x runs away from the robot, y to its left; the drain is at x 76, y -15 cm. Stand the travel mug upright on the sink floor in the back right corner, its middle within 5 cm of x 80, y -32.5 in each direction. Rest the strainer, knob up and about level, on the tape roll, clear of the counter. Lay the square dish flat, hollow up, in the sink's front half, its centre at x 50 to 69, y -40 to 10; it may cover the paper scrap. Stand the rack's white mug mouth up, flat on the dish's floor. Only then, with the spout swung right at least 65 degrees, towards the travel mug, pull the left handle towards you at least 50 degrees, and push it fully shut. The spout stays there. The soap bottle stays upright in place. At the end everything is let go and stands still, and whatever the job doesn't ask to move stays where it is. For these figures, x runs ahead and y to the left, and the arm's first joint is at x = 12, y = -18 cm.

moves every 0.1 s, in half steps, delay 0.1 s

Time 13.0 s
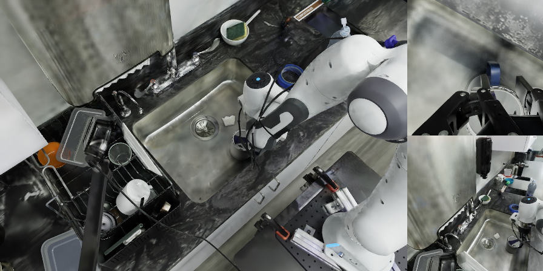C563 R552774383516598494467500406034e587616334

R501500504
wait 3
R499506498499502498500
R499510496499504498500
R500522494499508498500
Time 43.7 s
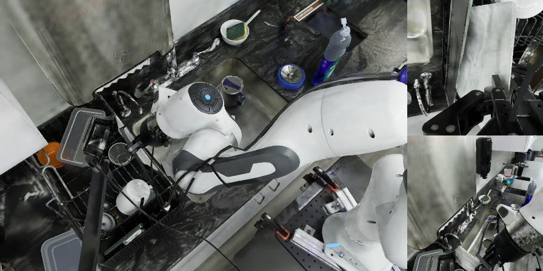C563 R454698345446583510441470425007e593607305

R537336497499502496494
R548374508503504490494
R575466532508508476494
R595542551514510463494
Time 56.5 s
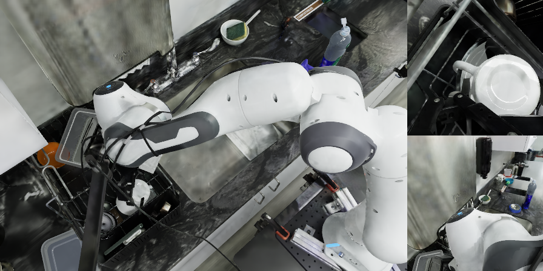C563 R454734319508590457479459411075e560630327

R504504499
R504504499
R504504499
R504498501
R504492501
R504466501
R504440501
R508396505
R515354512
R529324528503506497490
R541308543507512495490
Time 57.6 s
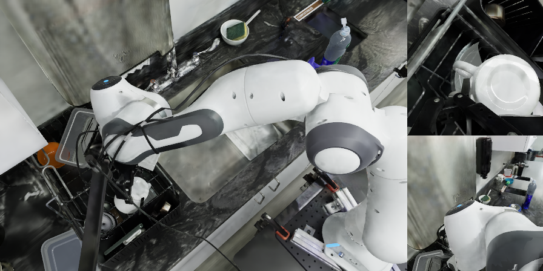C563 R455722319508590458480460410075e564626325

R553312566520534491490
R560318583532554488490
R565334591541566485490
R572346595549570482490
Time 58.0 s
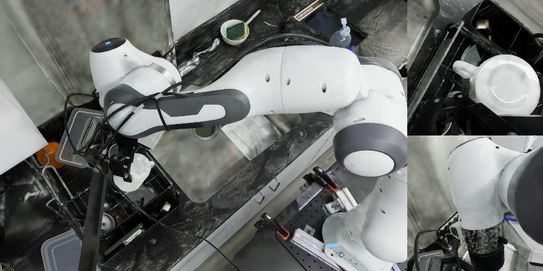C563 R460698330503594467462470412075e573618320

R585378588551572482490
R591404582553572481490
R606440575553576483490
R617466573555578482490
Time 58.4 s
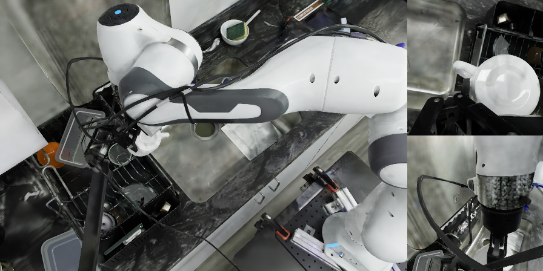C563 R469683342502599490433494426075e583611313

R635498568558582483490
R646522569562584484490
R662552565565588485490
R674572563567590486490
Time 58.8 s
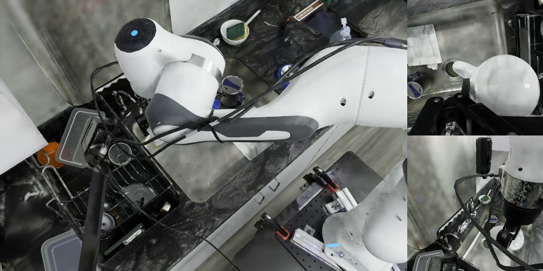C563 R488688352514598514410519460075e592607307

R675582556566586489490
R672586553567582491490
R665582551565580492490
R659580553565578492490
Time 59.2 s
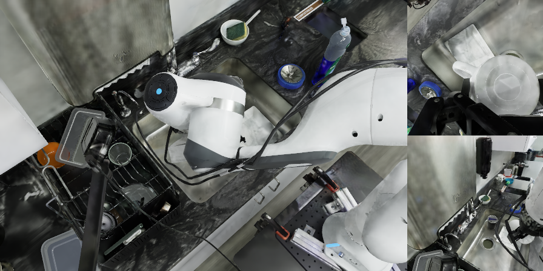C563 R510703358531590530405532502075e598605303

R654578555565576492490
R650576557565576492490
R646578556564576490490
R644580557562576488490
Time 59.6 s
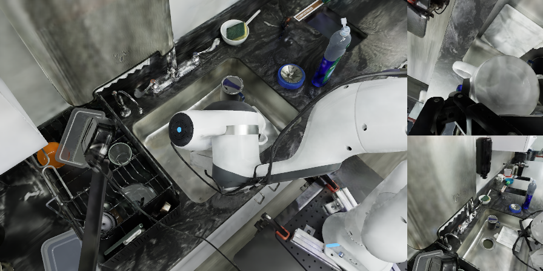C563 R537721364552576539419529551075e597605304

R640580558563576486490
R636582559562578484490
R621586559558570483490
R607594555552564485490
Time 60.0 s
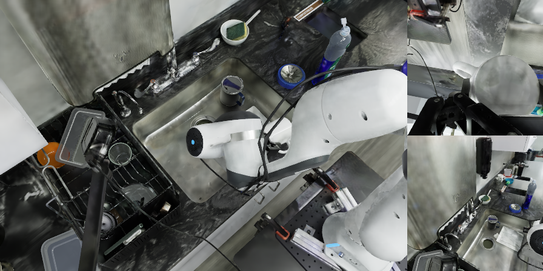C563 R557734369568564535442518580075e591608311

R566596547538542488490
R531596538528526490490
R497576533519512493490
R480558533514504497490
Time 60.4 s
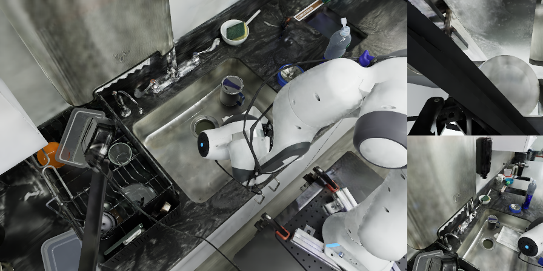C563 R571751371579555528462508592075e580615323

R474534535512502498490e451536518
R475516537512500498490e461524503
R476502534512500498490
R476496528511500500490
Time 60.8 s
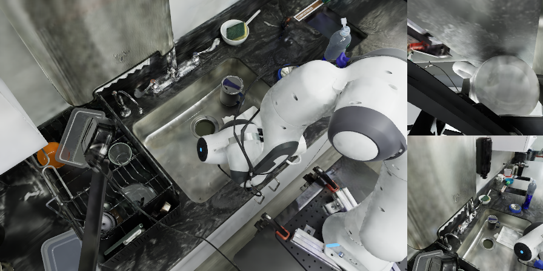C563 R571759372580554527464506593075e574620328

R477496525509500501490
R479496525509500501490
R479496525509500501490
R479496525509502501490
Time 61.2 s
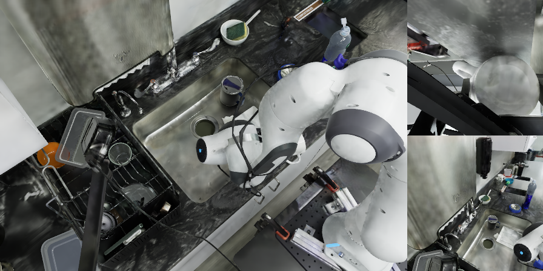C563 R570759372580554528463506593075e573620327

R479496525509502501490
R482496521506500500490
R489498517
R495498510
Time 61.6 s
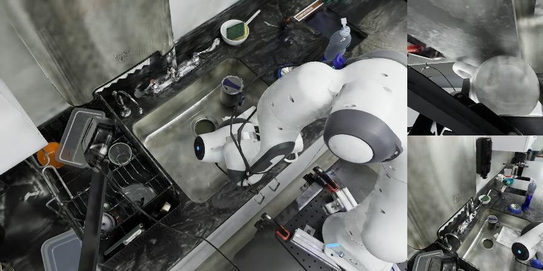C563 R568759374579554529464503593075e572621327

R499498504
R503496501
R504498501
R504498501
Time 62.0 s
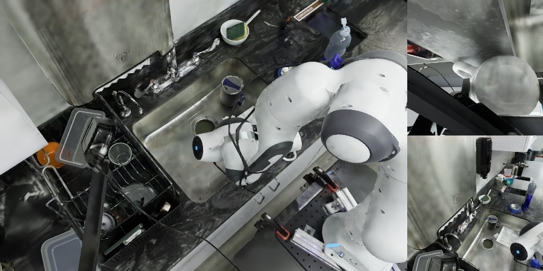C563 R567759375579554529464503593075e572621328

R504498499501500497514
R504498499499500498510
R504498499499500498510
hold
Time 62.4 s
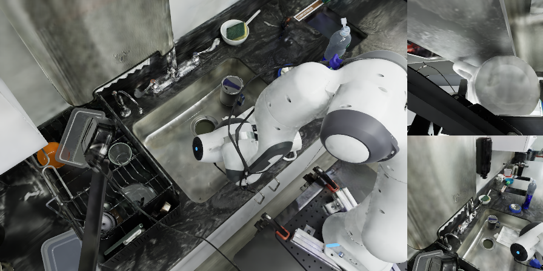C563 R568759375580553530464503593085e571621328

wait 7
R499490498
R497482499
R495462498
R492444496497500503500
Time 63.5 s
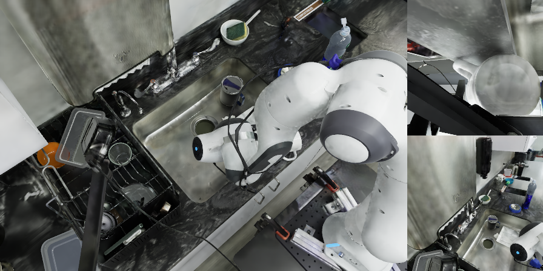C563 R568758375580552530464502593085e572621327

R495436498487502517500
R499436498475506532500e595432445
R510444498466510546500
R519454500460510559500
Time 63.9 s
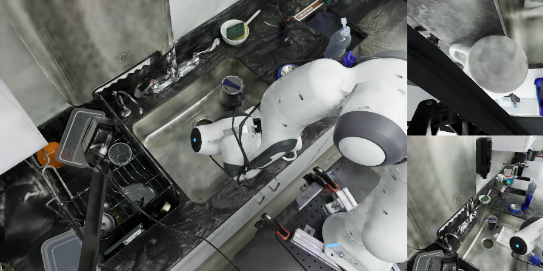C563 R565750377576560525465506593085e579616324

R525460498457510564500
R526464495456508567500
R525470493459506570500
R523476492464506570500
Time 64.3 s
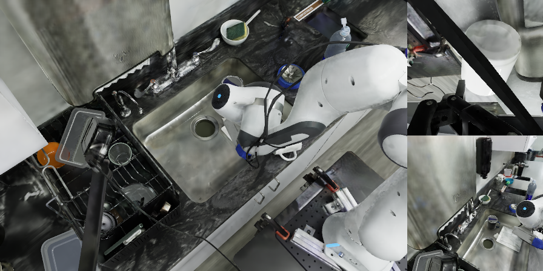C563 R568745380556583506467516593085e595608317

R522484490468506571500
R521490488473506572500
R521496488478506574500
R522500490482506574500
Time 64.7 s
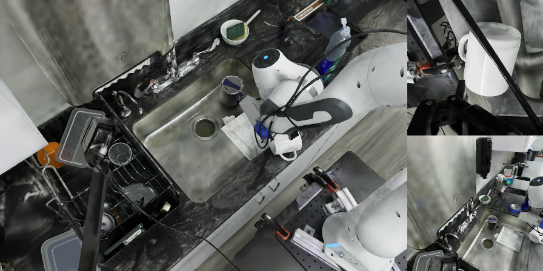C563 R570744381530595490465520591085e606605312

R524506491487508577500
R527508492492508577500
R530510494494510577500
R530512494495510576500
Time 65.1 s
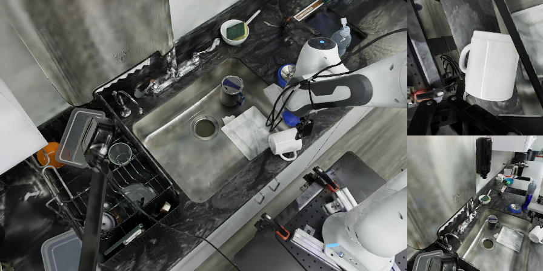C563 R574745380489597479461515591085e614604310

R526510497497510569500
R522510501500510564500
R515510499498508554500
R513512500497506546500
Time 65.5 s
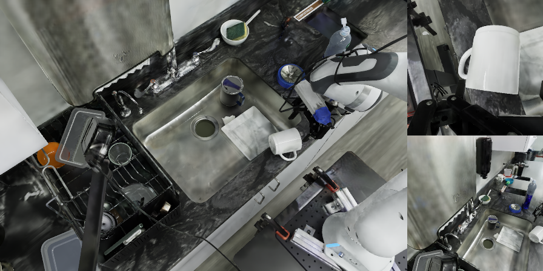C563 R579746380456587478461504592085e618604311

R509512501496506531500
R507510508497504520500
R504508511498504511500
R500506513500504506500
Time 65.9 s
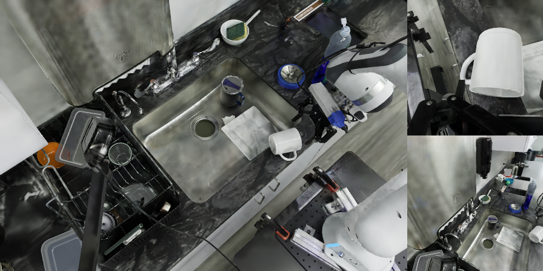C563 R580747379444580476461500592085e618605314

R502504512
R502502510
R502502510
R503502508
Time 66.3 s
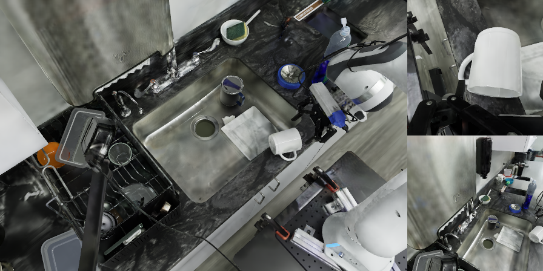C563 R580748380443579477462500593085e617605316

R502502506
hold
hold
hold
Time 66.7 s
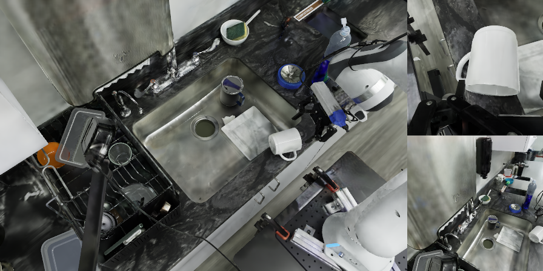C563 R580748380443579478463500593085e616605316

hold
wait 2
R499504496500504500500
R498508494500506500500
R496518489499512498500
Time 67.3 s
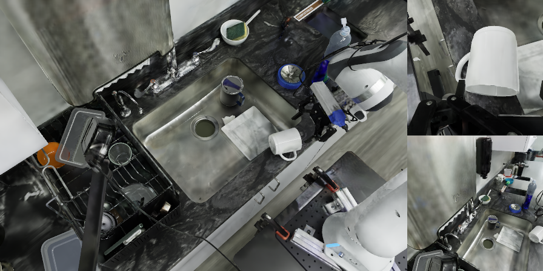C563 R579748381442579478464500593085e616605317

R495528481499518498500
R490538478501516497500
R486546478501510496500
R482546481501504496500
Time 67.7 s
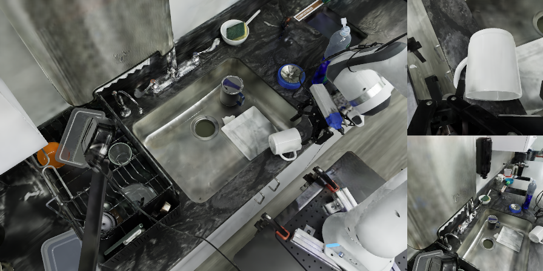C563 R577751379439577482472500596085e614606318

R483546483502500493500
R487542488502500493500
R492536490502500493500
R495528493502500493500
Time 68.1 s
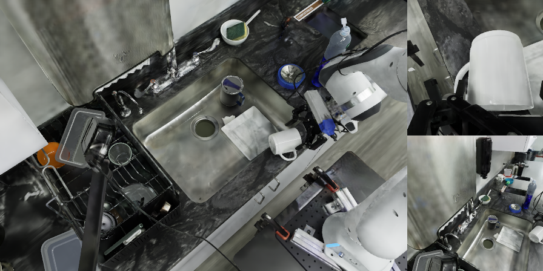C563 R574756377439577482472501596085e610606321

R501520497502500495500
R502514499502500495500
R503510501502500495500
R503508501502500495500
